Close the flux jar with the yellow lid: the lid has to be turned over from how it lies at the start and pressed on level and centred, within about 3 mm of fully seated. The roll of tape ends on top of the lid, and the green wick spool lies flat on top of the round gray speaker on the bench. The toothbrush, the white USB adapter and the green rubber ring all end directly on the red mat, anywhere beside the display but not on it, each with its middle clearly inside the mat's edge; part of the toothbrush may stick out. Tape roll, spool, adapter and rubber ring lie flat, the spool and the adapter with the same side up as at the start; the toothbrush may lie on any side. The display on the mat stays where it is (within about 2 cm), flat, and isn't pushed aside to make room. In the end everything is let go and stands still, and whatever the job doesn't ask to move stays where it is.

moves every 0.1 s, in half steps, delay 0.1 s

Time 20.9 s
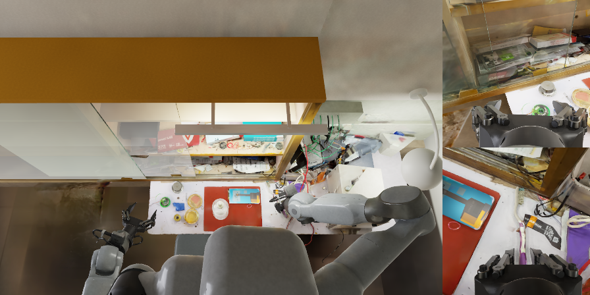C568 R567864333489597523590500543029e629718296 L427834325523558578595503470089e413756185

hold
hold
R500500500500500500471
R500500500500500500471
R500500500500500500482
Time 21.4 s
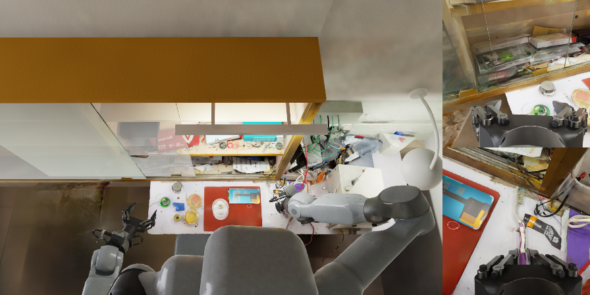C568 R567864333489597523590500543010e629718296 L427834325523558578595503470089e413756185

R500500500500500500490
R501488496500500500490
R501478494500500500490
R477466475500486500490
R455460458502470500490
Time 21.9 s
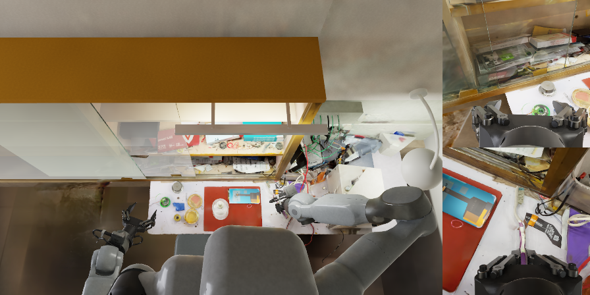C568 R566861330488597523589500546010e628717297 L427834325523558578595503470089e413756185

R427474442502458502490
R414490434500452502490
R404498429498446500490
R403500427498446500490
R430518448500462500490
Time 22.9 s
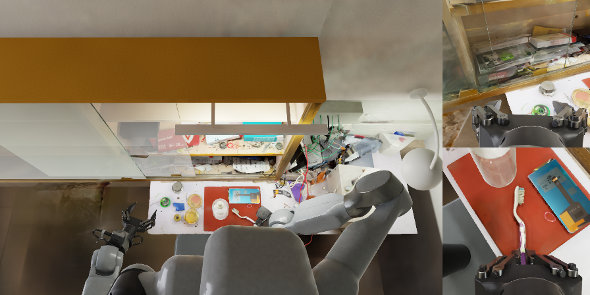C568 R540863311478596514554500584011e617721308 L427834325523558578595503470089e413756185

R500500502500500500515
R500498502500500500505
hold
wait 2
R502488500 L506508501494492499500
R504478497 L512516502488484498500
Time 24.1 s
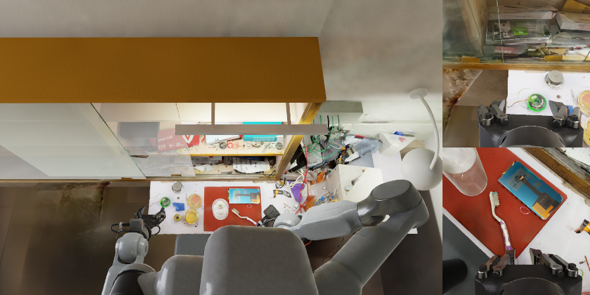C568 R548855314484595526578496563027e625719300 L433843326500577564600495505075e421770194

R551506509508570503500 L561568496444446497491e455578672
R551506513508572501500 L550560488450454499492e495576647
R547506512508570501500 L541546491458466500500e517564617
R549508514508570503500 L526522499478484501500e502532575
R549508514508570503500 L511504508
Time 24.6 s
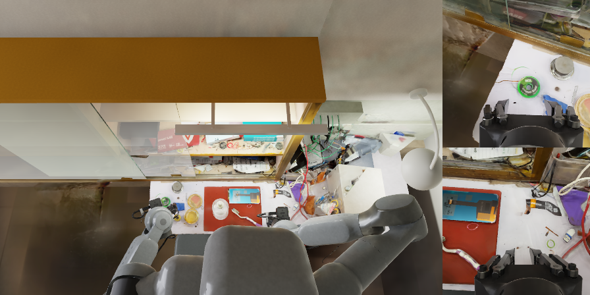C568 R561855319505592539600494501027e629729293 L443853326485592535592500539063e412781219

R550506517508570501500 L498502500
R548506518510570501500 Le459482523
R544506520510566501500 Le448476529
R542506518508564501500 L494500501
R530504516506546501500e498536482 L503502496
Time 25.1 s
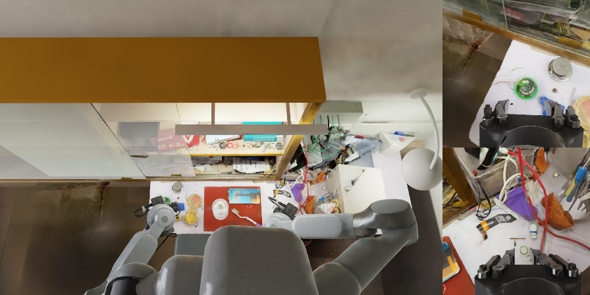C568 R575856324529589536580498440027e628737291 L443854327485593535592501539063e407780225

R517504510504528501500e501534478 Le452474530
R510506497502516500500 Le449474532
R506502499 L494498501
hold
hold
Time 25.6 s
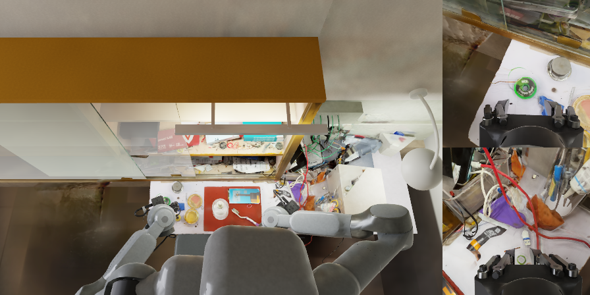C568 R578857326535588532568500426027e627741289 L443854327485593535592501539063e403778228

hold
hold
hold
hold
hold
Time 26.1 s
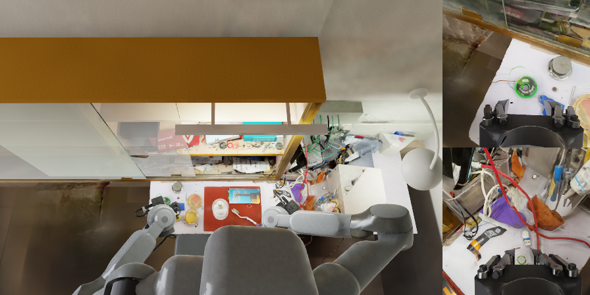C568 R578856326535588532568500426027e627741289 L443854327485593534592501539063e400775230

hold
R506504503 L498500502500510500500
R513508506 L494500501500520500500
R527518512 L488500502500542500500e412426537
R538524517e516510468 L486502502500562500500e390394556
R535528513e510518469 L473500505499570504500
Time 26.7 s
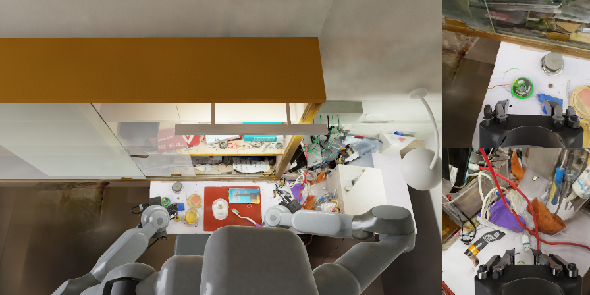C568 R581859329534588533568501427027e628742287 L443854328495593538599499517063e390767234

R522532505 L476504501497572504500
R508524499 L473504503500572502500e438394560
R500514498 L472504500500570502500e452402560
R494508499498498500495e500518486 L470504500499568504500
R494506499498498500495e500520482 L475504503498564502500
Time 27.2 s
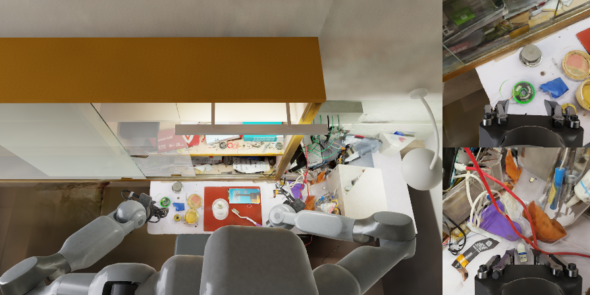C568 R585864331535588532568500427026e629745283 L438853329521592532584500445063e372741248

R495506495498500502490 L479504503498544502500
R499504496498500502490 L481504506500528502500
R498502498500500500490 L494502499500514500500
R498502498500500500492 L492502501
R498502498500500500492
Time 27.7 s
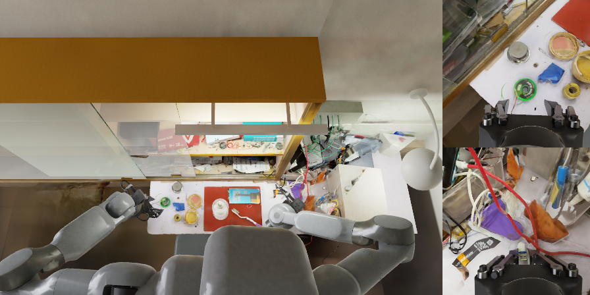C568 R585864330535588532568500426016e629747281 L436854329528593526568500427063e371736252

R498502498500500500495
R498500500500500500495
R494500499500500500505 L503506504
R490498499 L509512509
R482494500 L520526517
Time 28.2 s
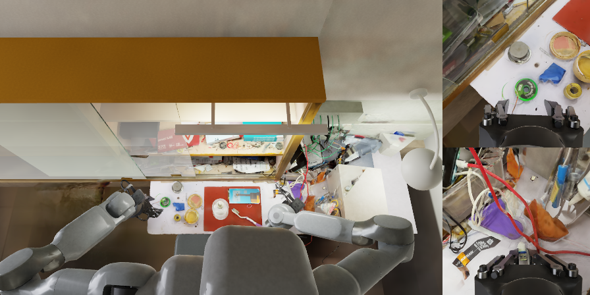C568 R585864330535588532567500426016e629747282 L436855330527593526568501427063e371737252

R474490501 L525536525
R467486504e492518499 L522540519
R467484506e490520497 L510538513
R460476497500490502500 L503526504e506508519
R456464498500482502500 L502512502e499494520
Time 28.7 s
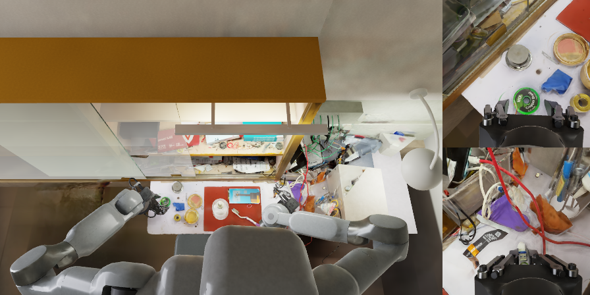C568 R578861329535588532569499428016e627749283 L441863334528592526568500427063e375747255

R438472496500460502500 L496504501500500502495
R424486494502438500500 L498502500500500502495
R422496482500432500500 L498500500500500500490
R422498482500434500500 L500500500500500500490
R423496486500436500500 L500500500500500500490
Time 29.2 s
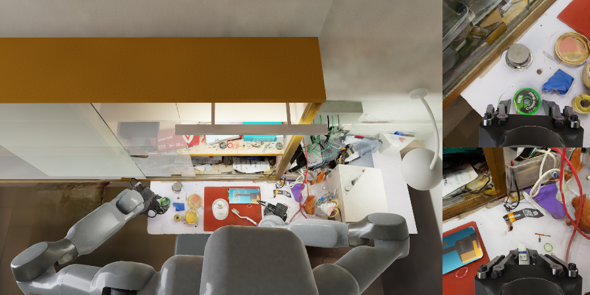C568 R559858327514588545596499472016e627747285 L441864334527593526568501427052e375746257

R421496486500434500500 L500500498500500500490e496488514
R421496488502434502500 L500500498500500500490e496486516
R421496488502434502500 L500502498500500500490
R450514493500456500500 L500500500500500500495
R476530501502478498500 L500500500500500500495
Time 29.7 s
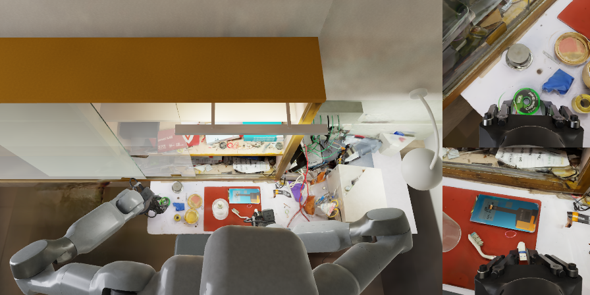C568 R540859322487589544596501527016e627744288 L440864334527593526568501427047e375744259

R492526503502492498500 L500500500500500500495
R496516497 L500500500500500500505
R498506502500500500514 Le496486516
R500500502500500500510 Le496486518
R500498502500500500506
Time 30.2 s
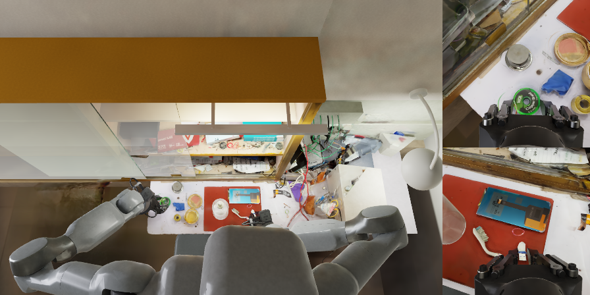C568 R539863322486588545595500530022e625746289 L441864334527593526568501427047e375743260

hold
hold
hold
hold
hold
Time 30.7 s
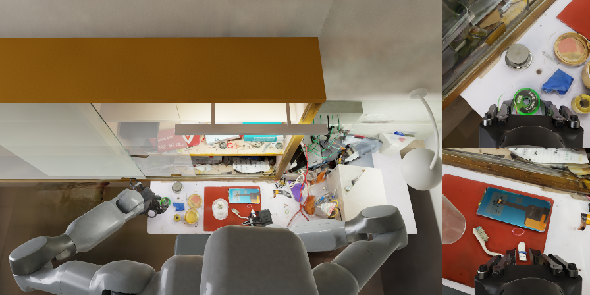C568 R539863322486588545595500530025e625746289 L441864334527593526568501427047e374743261

hold
hold
R503492496 L500490500
R505482493 L500480500
R530470488494500499500 L510458515500484500500
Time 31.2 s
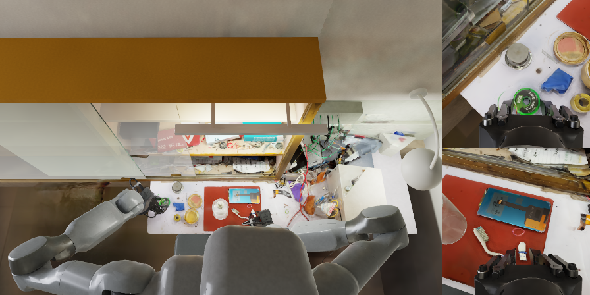C568 R539862322486588545595500530025e626744289 L440863334527593526568500427047e374742261

R554464485490500497500 L522440531500470500500
R587474497485502494500 L542454546502454498500
R602488503479502493500 L553476555502440498500e526546532
R617490515481504491500 L561488554500438498500
R619490518481504489500 L556486562502438498500
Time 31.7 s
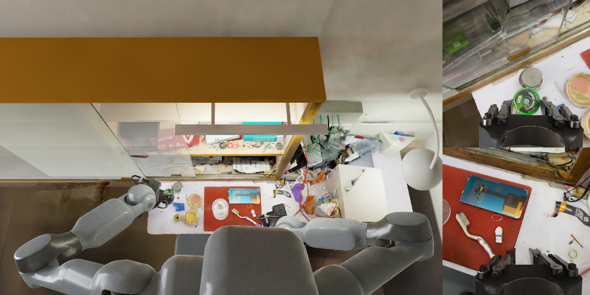C568 R555857318488595530595502532025e635732281 L446855343513593534592501461047e377747263

R611494517483504490500 L543508544502456498500
R603498518485504492500 L523530525502476498500e528528532
R565508513491502495500 L505528511500490500500e508496531
R531516512e496490512 L499514506
R506514503e494494517 L501502504500500500515
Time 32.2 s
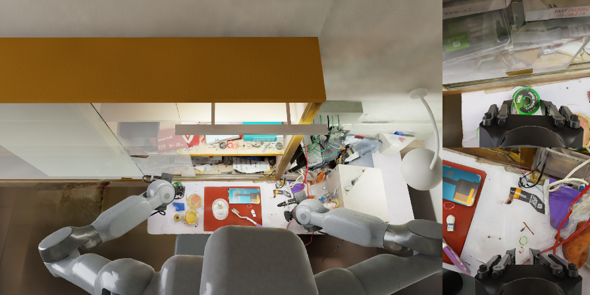C568 R576857320494598517595500530025e641723274 L453858351504593537599501488047e385758270

R502506500 L504500503500500498515
L504498503502500498511e496484518
L503498504e496484518
L502496502
L504498503
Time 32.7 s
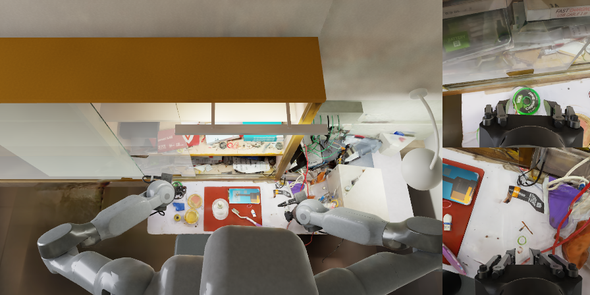C568 R577858320495598517595500531025e640723276 L453859351504593537599501488061e385756272

hold
hold
hold
hold
hold
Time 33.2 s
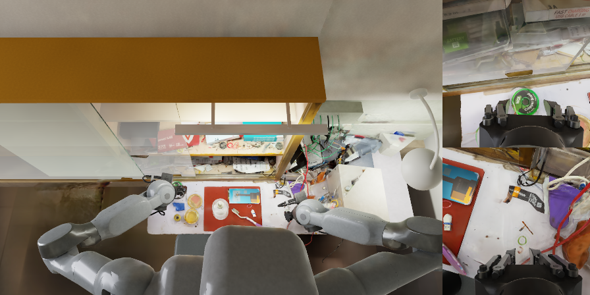C568 R576858320495598517595500531025e640723276 L453858351504593538599500488061e384756272

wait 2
R499506508 L499490496
R498512514 L499480492
R496522518498502500505 L505460478500504502500
R494532515498502500505 L513444463500506500500e476460499
R494524511 L544462443500518498509e482468502
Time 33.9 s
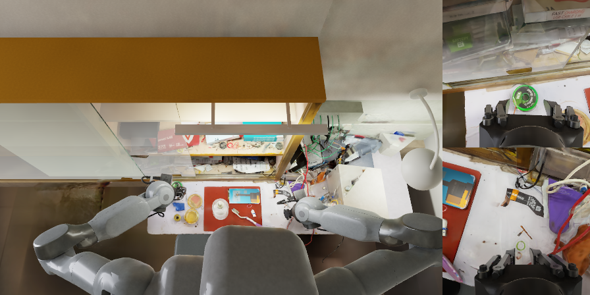C568 R576861323495598517595500530028e639724279 L453853348504593537599501487061e383754271

R496514499 L566488426500530500510
R498508498500500502495e494494513 L578506413498532500513
R498506498500500502495e494494513 L575508417498530500509
R502504498498498500490 L550514444498520500506
R500504498498500500490 L526518473498510500500e506498519
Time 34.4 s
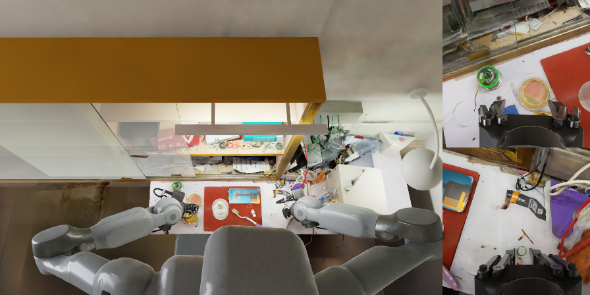C568 R576864324494598517595500530025e637724282 L468851331512593535594501465076e382752271

R501504496500500500490 L507512493e502492518
R499502494500500500490 L502504500
R499502492498500500492
R499502494498500500492
R501502494498500500495
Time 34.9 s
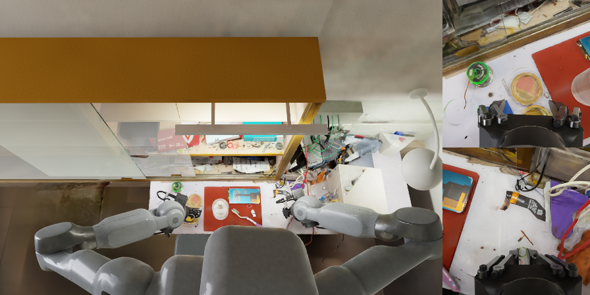C568 R576864325494598517595500530016e637724282 L470853329513593534593501463077e382752274

R501502494498500500505
R501502496
R501502496
R501502496
R501490496 L503506506
R501478496 L504512513
R474460497502496500500 L510526528502500500500
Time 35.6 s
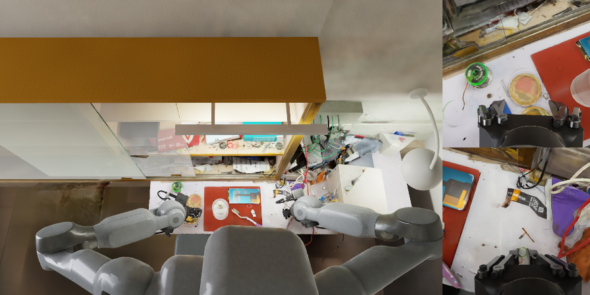C568 R576863323494599515595501531016e636724283 L471854330514593534593500462077e384753275

R448450495502494500500 L513538538
R409464488502488502500 L509542527e522508535
R389484485504484503500 L500540518e514500530
R376496476502482502500e441526581 L497528508
R377498472500482502500e432530584 L498514502
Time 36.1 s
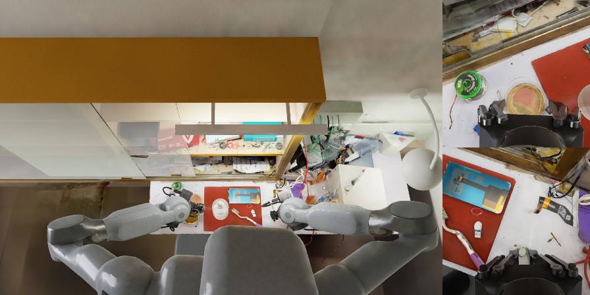C568 R559857320494598516593500537016e632726289 L474863336514593535593501462077e388755280

R376498474500480500500 L498504502500500500495
R376498474500482502500 L500502500500500498495e498488514
R374498473499482504500 L500500500500500500490e500486518
R378500476502484502500 L494500499500500502490
R415520485502488502500 L496500499500498500490
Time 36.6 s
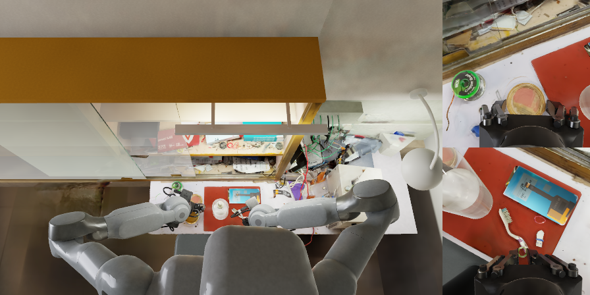C568 R528857313492599515586499551016e614735306 L474864336514593535593500462067e388754283

R449540489500492502500 L498500498500500500490
R486534500 L498502498500500500495
R494518499 L498502498500500500495e500486518
R498506502502500500515 L500500500500500500495e501484520
R500500502502500500515 L498500498500500500505
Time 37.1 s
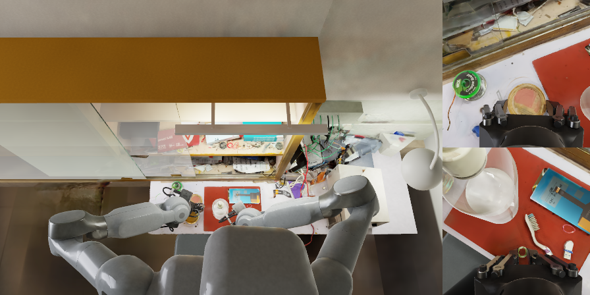C568 R522863311490599514584500554018e606741311 L474864336514592536593500463067e388753284

R500498502500500500511 L500502500
hold
R499498504
R499498506
R499498506
R499500504
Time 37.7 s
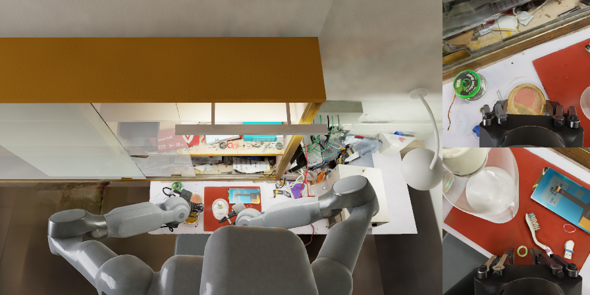C568 R522863311491599514584500554030e606741311 L474864336514592536593500463067e388753284

hold
hold
hold
R500488498 L498490500
R503476496 L498478500
R497440492506498515500 L496448499499500496500
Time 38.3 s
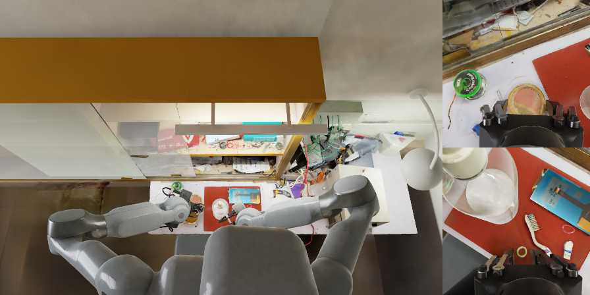C568 R522861311490599514584500554030e610738307 L473862335514593535593500463067e386750283

R492412487510496528500 L500424500499500490500
R491396479516494548509 L507410491494496467500
R483392478522492563509 L518404474487492444500
R498396471522494565513 L507404477488488438500
R495396473521494567509 L512408473488488438500
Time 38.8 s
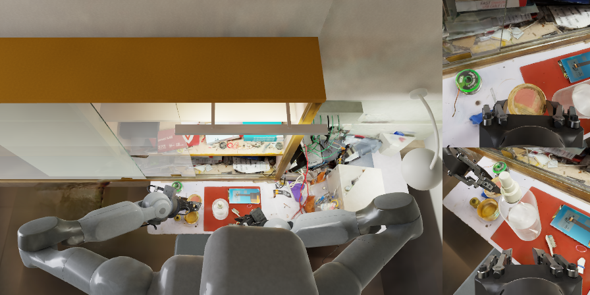C568 R513837308449582526573525564038e629729292 L475843331540587529590470468067e376738274

R492400481522494565514 L510414469486488438500
R486406484522494563510 L508414471486488436500
R475410491522492563517 L503418474486488438500
R461412493522490565512 L503422474484488439500
R446416499522488561519 L504422470484488437500
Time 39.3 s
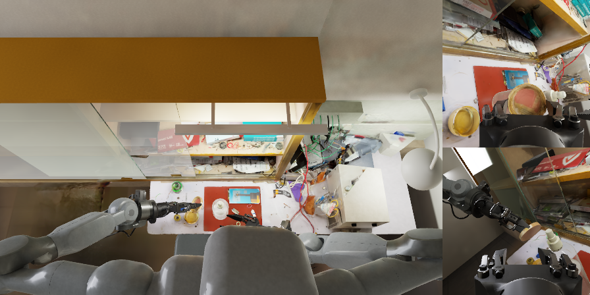C568 R503804305408520532538547580062e641726271 L480817322584547525552416485067e369724259

R433420501520486559513 L504422470484488437500
R445442501515490542513 L504426470484488437500
R460468501507494525507e482570484 L508424471484488437500
R482484500502498514500 L508426469484490439500
L508428469485490442500e511546495
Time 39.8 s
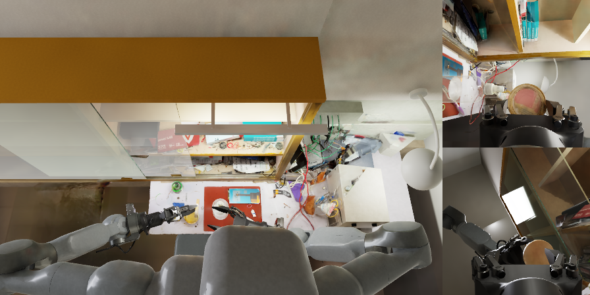C568 R493790306404486525516546587079e635740277 L482796315595500531501400500067e369726258

L507450479489494458500e509540493
Re508514467 L506468487493496473500
Re508514467 L502484498498496488500
R506502501
hold
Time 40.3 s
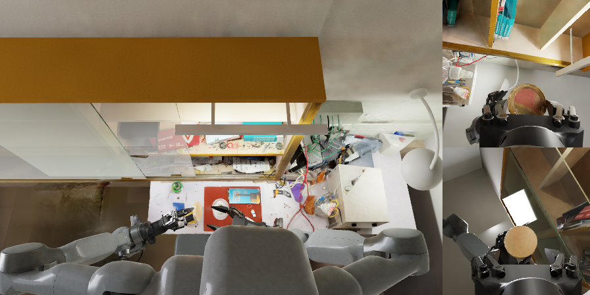C568 R492790306405484526516547587079e635743273 L484786311590476536473404506066e371733258

hold
hold
hold
hold
hold
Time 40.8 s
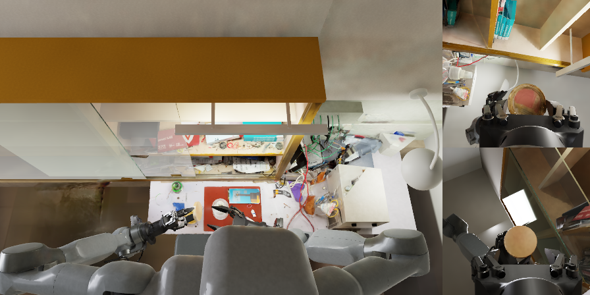C568 R492790306405484526516547587079e635743272 L484786311590476536473404506066e371733258

hold
hold
R492498503
R485494504
R468486510
R454478514e488528496
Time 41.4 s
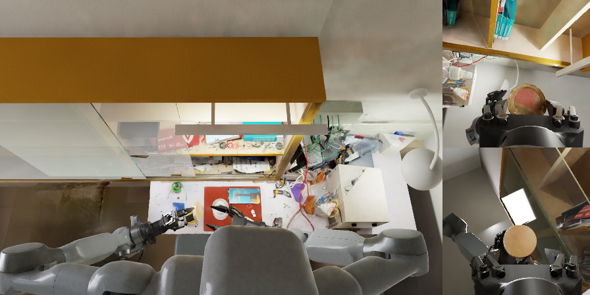C568 R491790307405485526516547587079e635744272 L484786311590476536473404506066e371733258

R452478512e487534492
R460484509
R473492505
R484492502
R492496501500498500495e500514482
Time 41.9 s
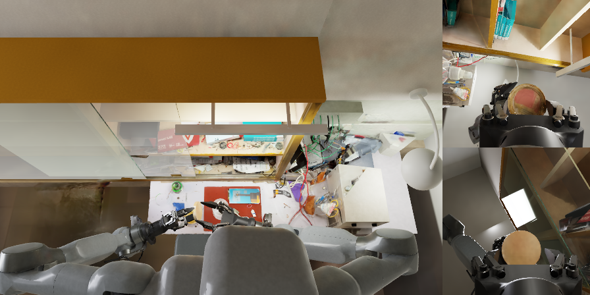C568 R482787309405485526516547587079e632750273 L484786311590476536473404506066e371733258

R496496499500500500495e501514474
R500496502500502500490
R500498498498500500490
R500496502500500500490
R500498500500500500490
